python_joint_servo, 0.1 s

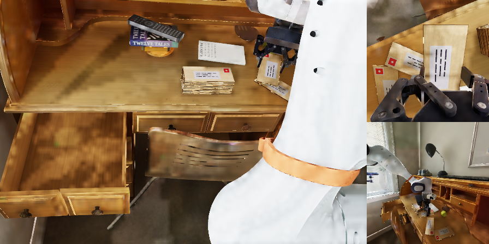R joints -18 37 -15 -101 13 136 -7, 561 -352 89, 0 0 -100, 56 83 0, 69. Camera -70 233 713, 58 -29 -76, -32 -94 11
arm.servo_j([-0.322, 0.651, -0.262, -1.760, 0.219, 2.371, -0.122])
arm.gripper.move(0.069)

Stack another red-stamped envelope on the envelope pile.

arm.servo_j([-0.252, 0.630, -0.288, -1.802, 0.240, 2.387, 0.070])
arm.gripper.move(0.040)
